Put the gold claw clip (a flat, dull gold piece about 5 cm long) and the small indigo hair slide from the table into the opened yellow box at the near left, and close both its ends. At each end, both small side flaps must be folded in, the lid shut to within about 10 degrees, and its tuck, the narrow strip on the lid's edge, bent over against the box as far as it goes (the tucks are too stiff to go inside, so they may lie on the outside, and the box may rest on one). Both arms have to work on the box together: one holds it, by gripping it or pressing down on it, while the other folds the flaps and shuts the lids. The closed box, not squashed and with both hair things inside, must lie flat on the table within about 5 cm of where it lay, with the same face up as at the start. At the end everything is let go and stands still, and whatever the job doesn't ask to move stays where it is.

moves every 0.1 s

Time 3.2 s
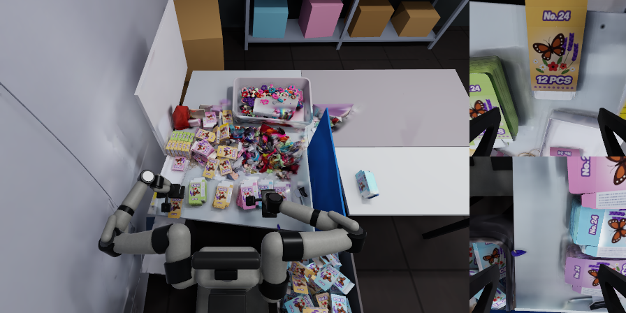C560 R533792346500600501501499600089e588705293 L413802365504600506400503504089e384728293

L495511489496503502500e501494503
L495510490496502502500e501495502
L495507492497501502500e501496502
L496504496e500497501
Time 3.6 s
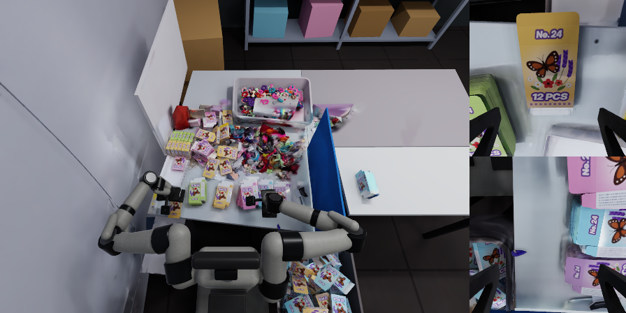C560 R533792346500600501501499600089e588705293 L412805361500600501400500507089e384726294

L498501498e500498501
L498501498
L498501498
L498501498
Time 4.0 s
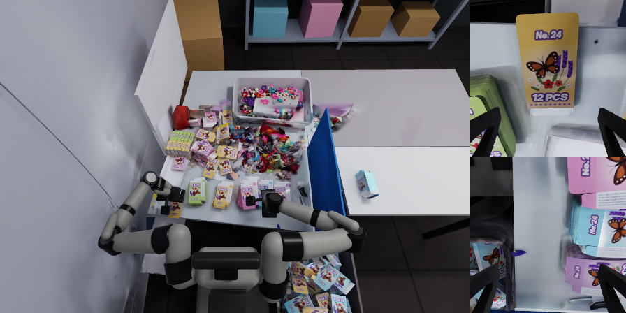C560 R533792346500600501501499600089e588705293 L412805361500600501400500508089e384726294

L498501498
L498501499
L498501499
hold
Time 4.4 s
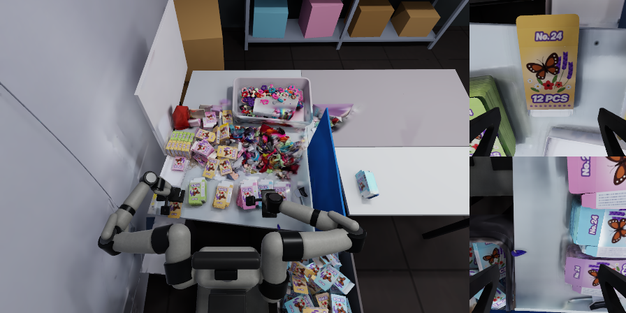C560 R533792346500600501501499600089e588705293 L412806361500600501400500507089e384726294

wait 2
L500505499500500500489
L500510499500499500489
L501518499500498500495
L501526498
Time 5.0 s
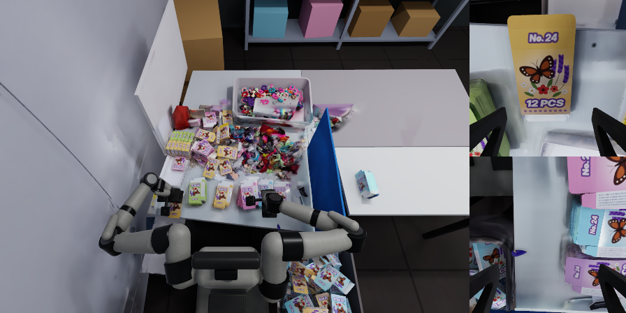C560 R533792346500600501501499600089e588705293 L411810361499600501400499506078e385728293

L503527499500498499500
L504525500
L503520502
L503518502
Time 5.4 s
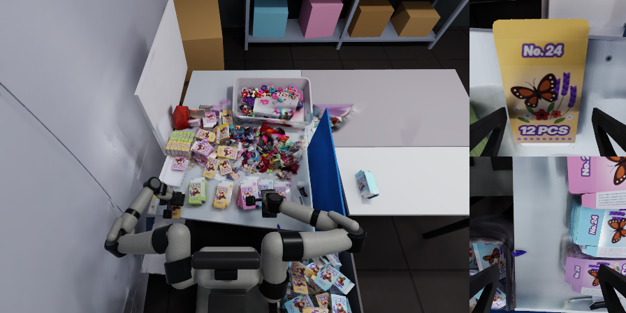C560 R533792346500600501501499600089e588705293 L411818360499600501400499505078e386734293

L503512501e503505503
L503508501e502501503
L502504500
L500499505
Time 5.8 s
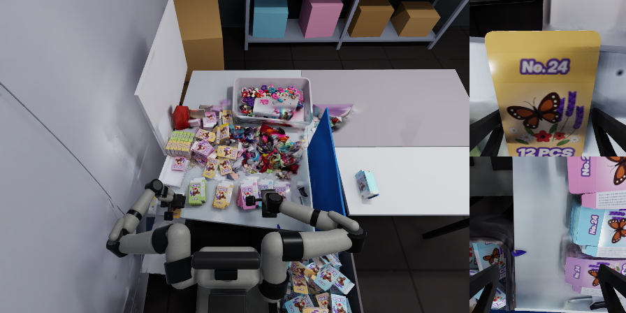C560 R533792346500600501501499600089e588705293 L411823359499600500400499505078e387736294

L502499504
L502499503
L501499503
L501499503
L501499503
hold
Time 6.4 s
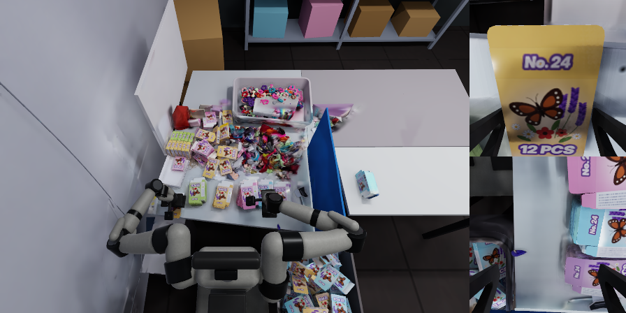C560 R533792346500600501501499600089e588705293 L412823360500600500400500505078e387736294

hold
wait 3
L500500500500500500493
L500500500500499500493
L500500500500499500486
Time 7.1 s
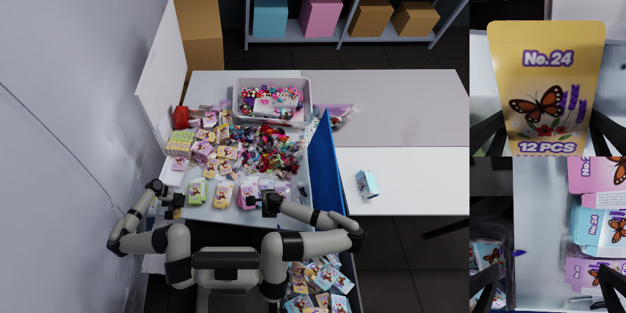C560 R533792346500600501501499600089e588705293 L412823360500600501400500504069e387736294

L500500499499500500486
L500500499499500500486
L501500498499500500486
L501501498499500500493
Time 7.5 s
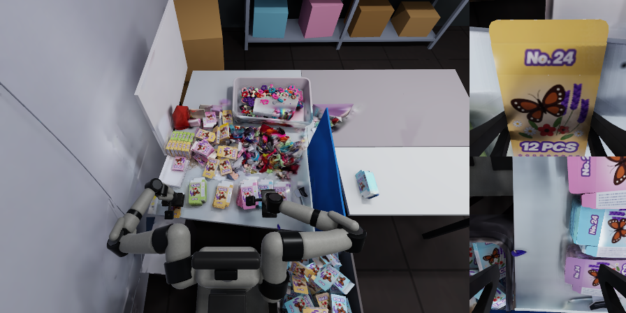C560 R533792346500600501501499600089e588705293 L412823360501600501400500503064e387736294

L499501499500501501493
L500500499500501500493
hold
hold
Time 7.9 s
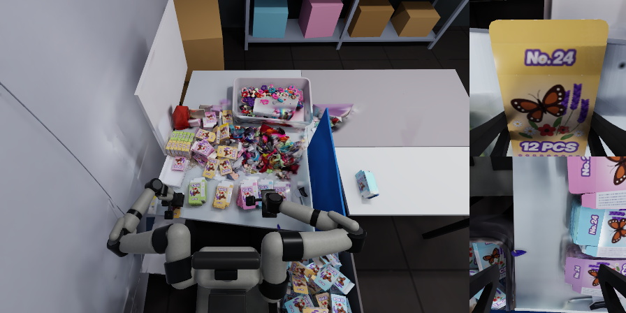C560 R533792346500600501501499600089e588705293 L411823360500600501400500504064e387736294

hold
R497498501499498503500 L500495500
R494495503498497505500 L500490500
R489490506496495510500 L501479499
R484489506494492515500 L501471500
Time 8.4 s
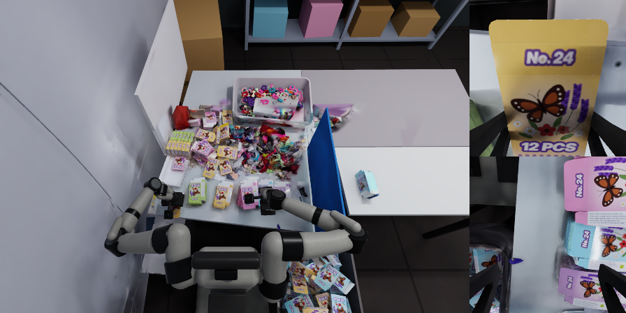C560 R528788348489599498493502600089e589704292 L412818359502600500400502504064e386733294

R485487508494491517500e499487497 L508466500502504501490
R484487506492491517500e498490501 L515465499503507501490
R483482511494491517500 L531469495503511499490
R479481513495490518500 L538472492504514499490
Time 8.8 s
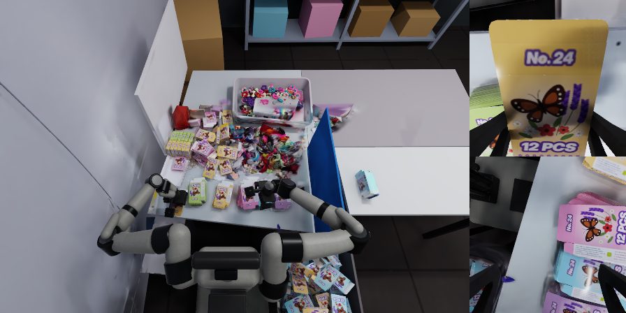C560 R521782352466593486478506597089e588702292 L421805358502600503401501517064e384724293

R480487509493490518500 L546474490504517498490
R479491506492490518500 L548475489504517498490
R478493507492490519500 L548476490505518498490
R478495508492489519500 L553477490505519497490
